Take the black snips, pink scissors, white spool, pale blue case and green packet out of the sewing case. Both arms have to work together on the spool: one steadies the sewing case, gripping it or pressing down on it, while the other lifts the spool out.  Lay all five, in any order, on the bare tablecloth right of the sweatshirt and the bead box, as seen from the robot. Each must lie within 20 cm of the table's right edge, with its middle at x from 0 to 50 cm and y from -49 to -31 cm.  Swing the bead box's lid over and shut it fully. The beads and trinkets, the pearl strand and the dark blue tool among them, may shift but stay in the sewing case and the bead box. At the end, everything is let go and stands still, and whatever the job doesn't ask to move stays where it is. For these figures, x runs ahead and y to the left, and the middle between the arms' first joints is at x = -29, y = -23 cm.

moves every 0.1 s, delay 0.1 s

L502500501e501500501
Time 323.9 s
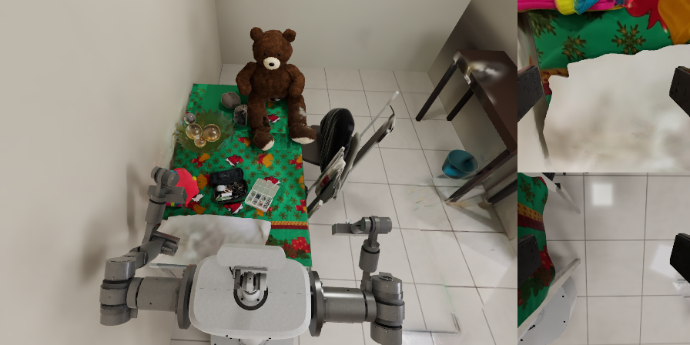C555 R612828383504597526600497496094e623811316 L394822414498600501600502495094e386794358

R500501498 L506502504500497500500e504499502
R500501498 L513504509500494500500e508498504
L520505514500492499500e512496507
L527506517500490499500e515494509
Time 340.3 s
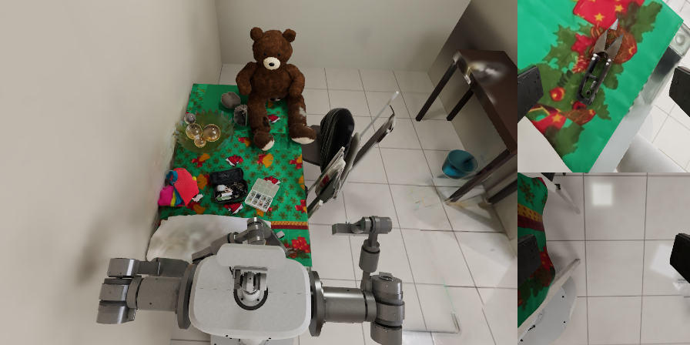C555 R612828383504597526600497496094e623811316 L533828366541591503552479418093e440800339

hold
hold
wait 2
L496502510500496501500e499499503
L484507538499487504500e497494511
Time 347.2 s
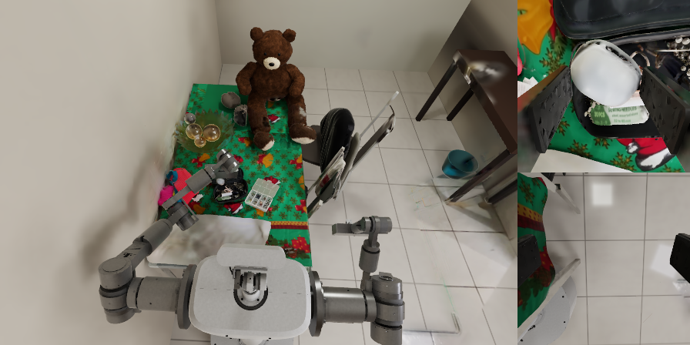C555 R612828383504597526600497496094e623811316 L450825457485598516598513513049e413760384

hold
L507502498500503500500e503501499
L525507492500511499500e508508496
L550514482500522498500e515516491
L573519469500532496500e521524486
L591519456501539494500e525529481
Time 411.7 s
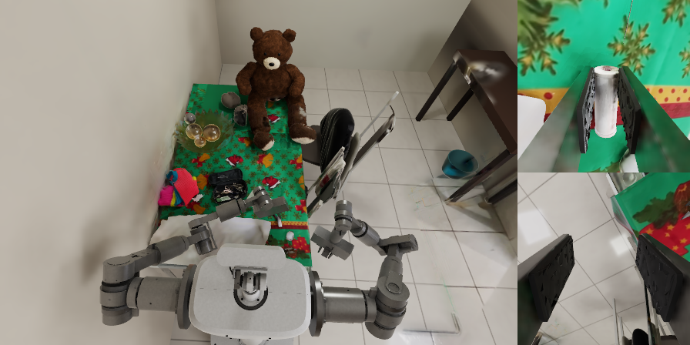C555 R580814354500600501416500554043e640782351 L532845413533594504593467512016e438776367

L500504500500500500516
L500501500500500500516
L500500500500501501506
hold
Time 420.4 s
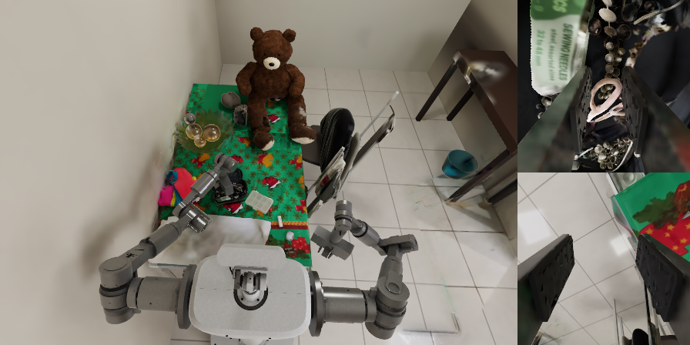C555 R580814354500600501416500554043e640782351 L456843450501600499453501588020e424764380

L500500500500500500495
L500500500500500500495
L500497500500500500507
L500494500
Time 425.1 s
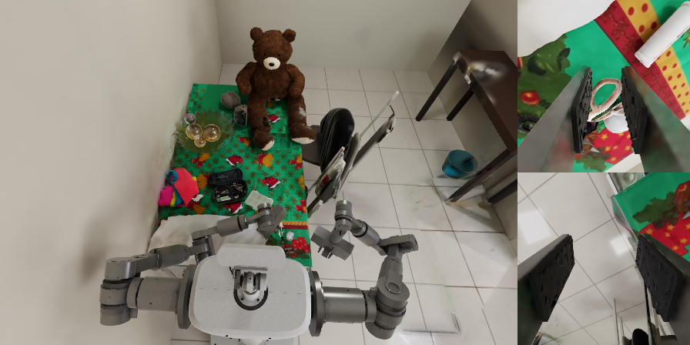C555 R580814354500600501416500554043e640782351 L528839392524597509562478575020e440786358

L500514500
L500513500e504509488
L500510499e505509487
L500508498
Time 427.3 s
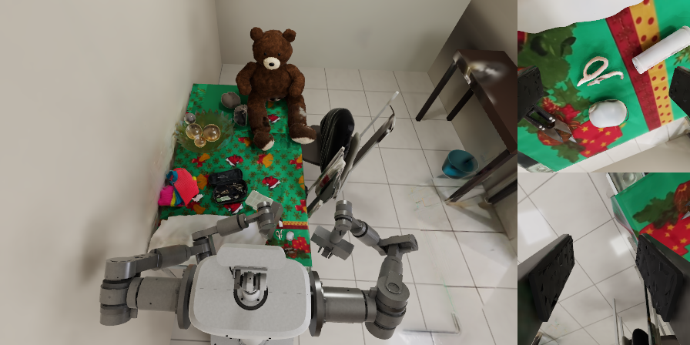C555 R580814354500600501416500554043e640782351 L528835392524597509539482591093e441784358

L500488500497485499500
L500491501497490499500
L500490501497490499500
L500487500496485498500
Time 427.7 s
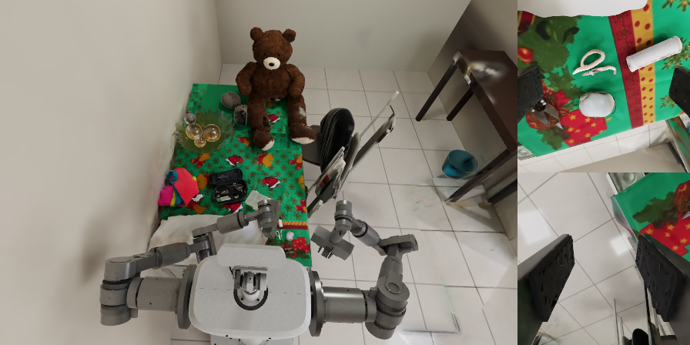C555 R580814354500600501416500554043e640782351 L528831392523597508520487597093e441782361

L500490500498490499500
L500497500500497500500
hold
hold
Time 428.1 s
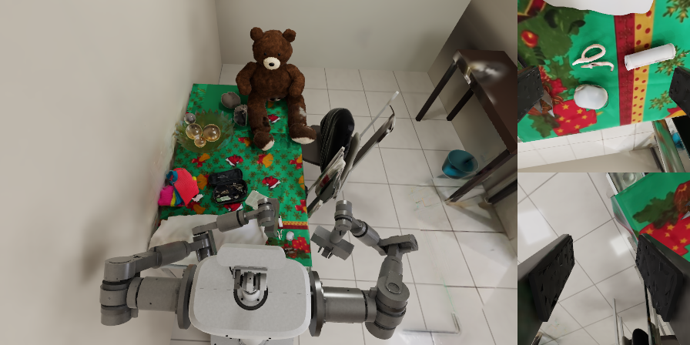C555 R580814354500600501416500554043e640782351 L528828392524597509512488599093e441780362

hold
L496500506500499500500e499500501
L483501525500496502500e496497505
L465502547500492505500e493492510
L448503562499489507500e489489514
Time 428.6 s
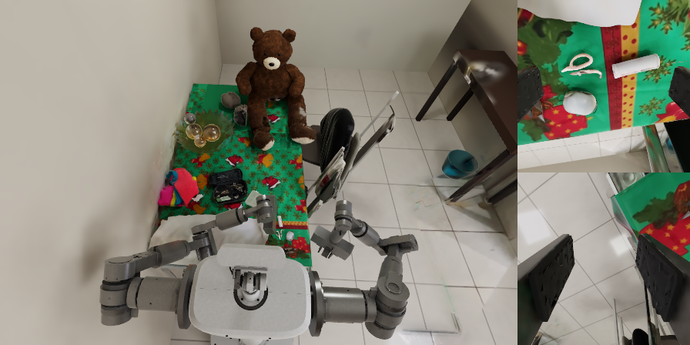C555 R580814354500600501416500554043e640782351 L523828399522597510508488599093e440779363

L434502568498488508500e487486516
L423501566496487508500e485484517
L418501558494487507500e484483517
L420501545492488505500e484482516
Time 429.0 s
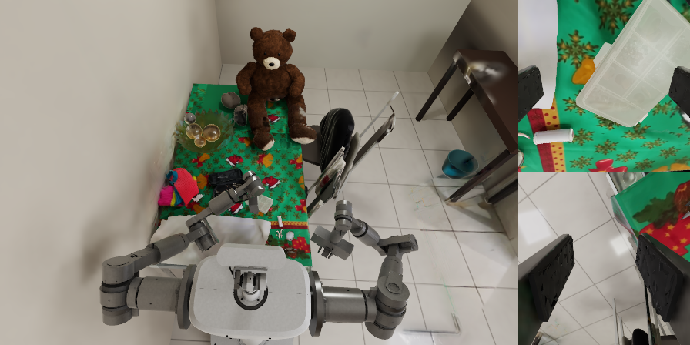C555 R580814354500600501416500554043e640782351 L496829427509599508492493599093e435773370

L426501532491489504500e485482515
L436501520491491502500e488483513
L450501510492494501500e490486510
L464501504493496500500e493489508
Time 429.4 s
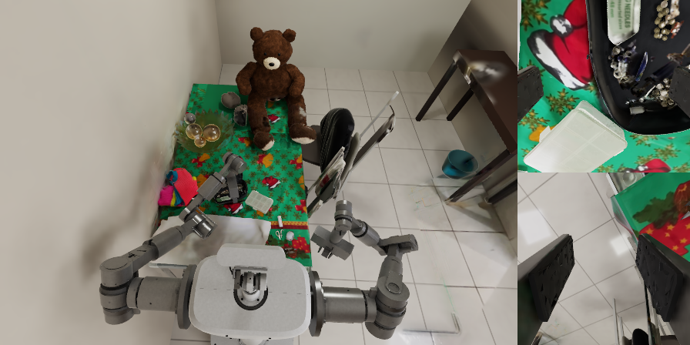C555 R580814354500600501416500554043e640782351 L467830440503600496478504597093e430767376

L480500502496498499500e496492505
L493499501e499496502
L498500500
hold
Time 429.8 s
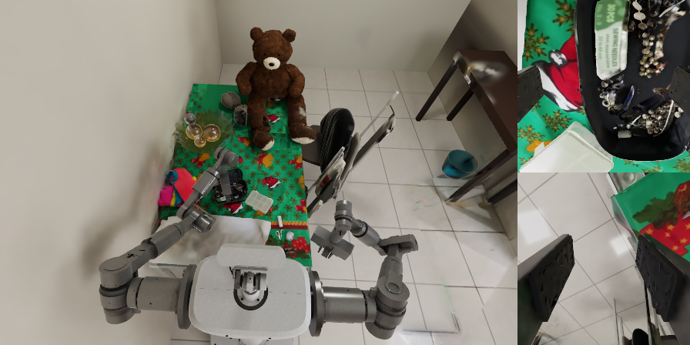C555 R580814354500600501416500554043e640782351 L459831441503600491475509596093e428764378

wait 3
L500503500499500501495
L500506501499499500495
L500507502500499500494
L499507501500499500494e489502503
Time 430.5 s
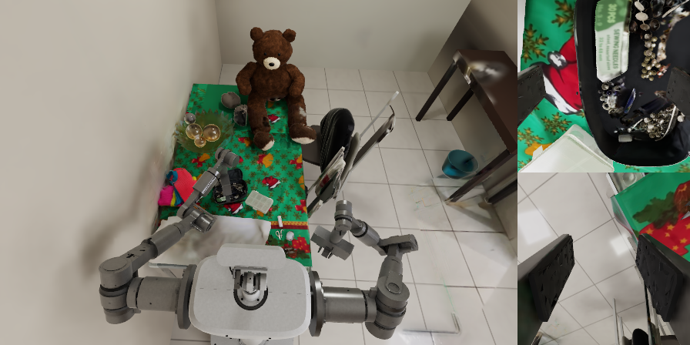C555 R580814354500600501416500554043e640782351 L459832441503599490475510596088e428764378

L500506501500500500494e487501504
L498507501500500500494
L499506501500499500494
L500505501500499500494
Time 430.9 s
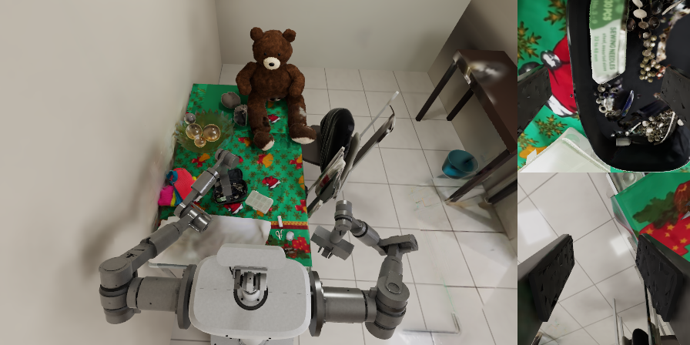C555 R580814354500600501416500554043e640782351 L459835442503600491474510596079e425763379

L500505501500500500494e491500503
L500504500500500500494e489500503
L498503500500500500494
L500503501500500500494
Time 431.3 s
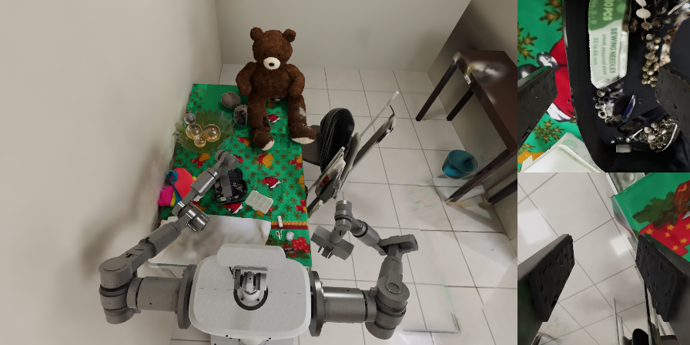C555 R580814354500600501416500554043e640782351 L459837442503599490474510596071e423763380

L500504501500499500494
L500503500501499500494e493500502
L500503500500500500494e491499503
L499503500500500500494
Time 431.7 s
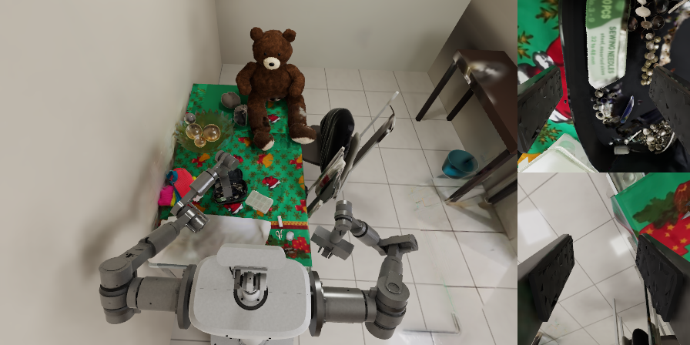C555 R580814354500600501416500554043e640782351 L459838442503599490473510596061e421763381

L500502501500500500494
L500502501500500500494
L500502501500500500494
L500502500500500500494
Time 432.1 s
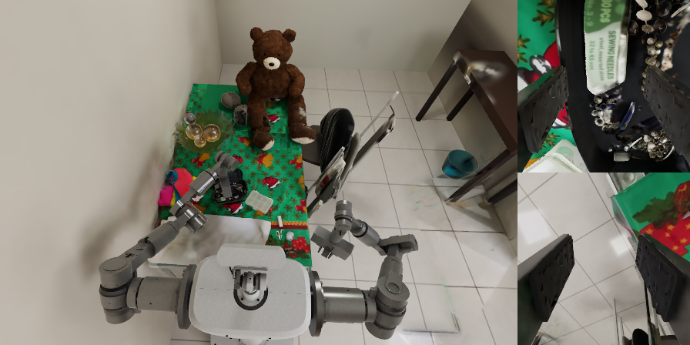C555 R580814354500600501416500554043e640782351 L459839442503599490473510596054e421763381

L500502500500500500494e493498503
L500503500500500500494e492497503
L498503501500499500494
L499502501500499500494
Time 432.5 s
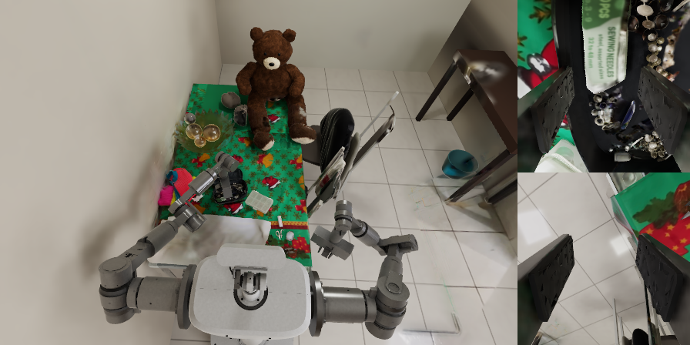C555 R580814354500600501416500554043e640782351 L459840442503599490474510596045e419762382

L500502501500500500494
L501501500500500500494
hold
hold
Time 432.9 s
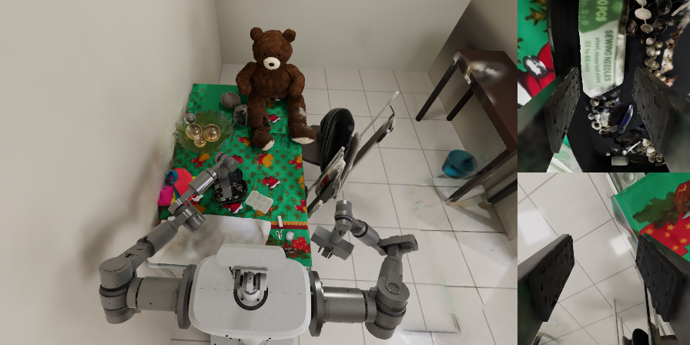C555 R580814354500600501416500554043e640782351 L458841443503599490473510596037e419762382

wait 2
L501502499
L502504498
L502503499
L501503499
L501503498
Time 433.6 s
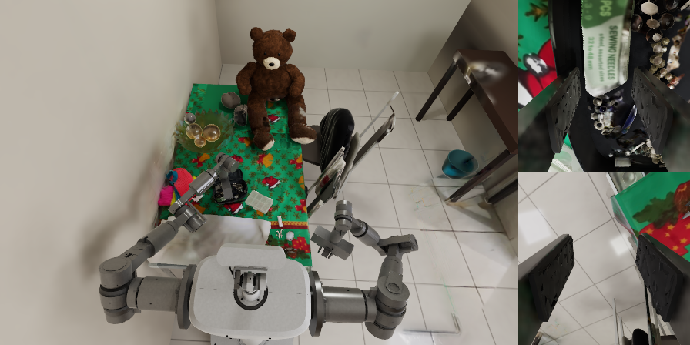C555 R580814354500600501416500554043e640782351 L459842442503599490473510596037e419762382

L500504498
L500504499e494500502
L500503499e494498502
L500503500
